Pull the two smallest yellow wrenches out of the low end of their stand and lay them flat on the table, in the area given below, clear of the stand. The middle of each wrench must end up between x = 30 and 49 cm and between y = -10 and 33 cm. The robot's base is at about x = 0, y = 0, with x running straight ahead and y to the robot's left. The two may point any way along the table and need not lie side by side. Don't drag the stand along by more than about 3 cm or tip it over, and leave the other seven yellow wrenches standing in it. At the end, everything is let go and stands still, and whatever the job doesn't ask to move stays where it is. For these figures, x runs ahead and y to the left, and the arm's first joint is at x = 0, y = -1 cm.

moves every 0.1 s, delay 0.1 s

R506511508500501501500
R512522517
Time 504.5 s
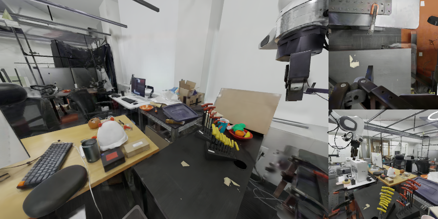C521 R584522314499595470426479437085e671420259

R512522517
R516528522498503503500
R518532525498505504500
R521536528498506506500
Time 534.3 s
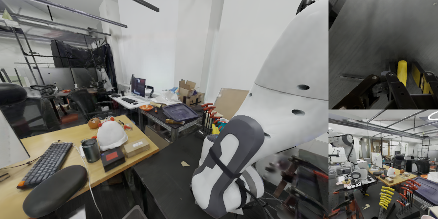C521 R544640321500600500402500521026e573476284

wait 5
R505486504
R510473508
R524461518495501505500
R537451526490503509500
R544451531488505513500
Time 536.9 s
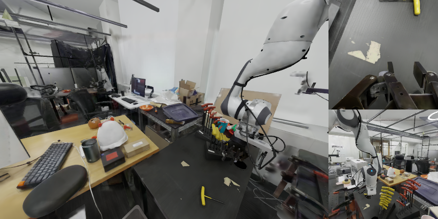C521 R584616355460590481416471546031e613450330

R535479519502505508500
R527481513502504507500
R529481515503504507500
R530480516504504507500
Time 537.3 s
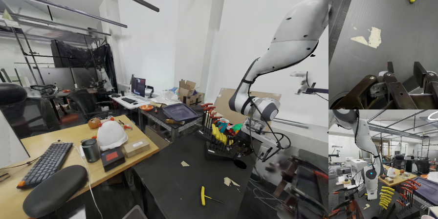C521 R593613362452587485421465550031e621448333

R534479519505505508500
R527482514504504507500
R529482515506505508500
R530482517507505508500
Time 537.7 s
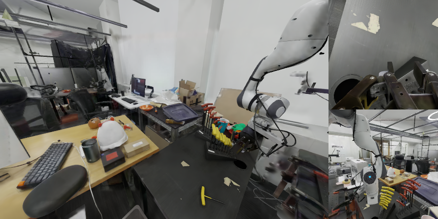C521 R602610368446584490426459553031e627447335

R534481521508506509500
R526483516507505507500
R527483519509506508500
R527484522511507509500
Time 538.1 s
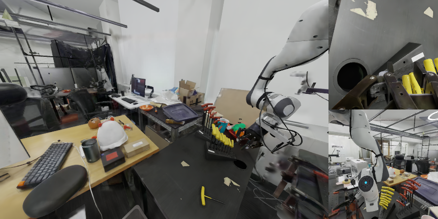C521 R611607374440580497432450554031e634446337

R527484523513507510500
R528486523514507510500
R525489522514507509500
R521492518513506508500
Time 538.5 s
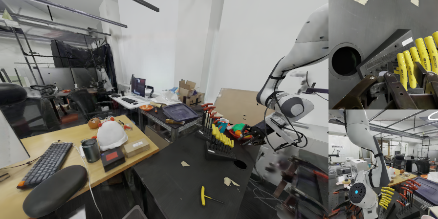C521 R618604381432573509441439553031e641446338

R516496514512505506500
R512500511510503504500
R509503510508502503500
R507505510507502502500
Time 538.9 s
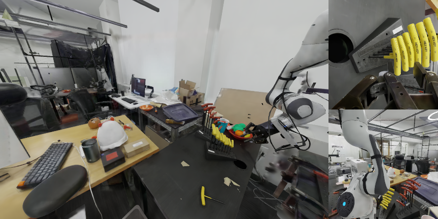C521 R623602385427566519448430549031e647447340

R507506512506502502500
R508507512506502501500
R509507512506502501500
R508506510505502501500
